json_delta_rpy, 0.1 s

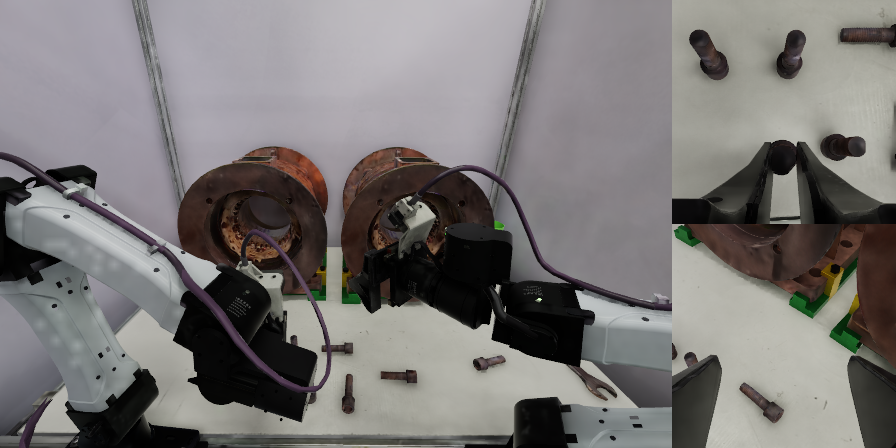R 187 -66 238, 73 68 -6, 68 -73 8, 75. L 105 93 112, 85 0 -53, 4 -100 7, 14. Camera -238 -42 500, 93 8 -37, 9 -100 0

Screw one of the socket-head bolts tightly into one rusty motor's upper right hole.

{"right": {"grip": 0.83}, "left": {"position": {"x": 6.0, "y": -3.7, "z": 8.8}, "rotation": {"roll": -2.0, "pitch": 6.3, "yaw": 3.7}, "grip": 0.00}}
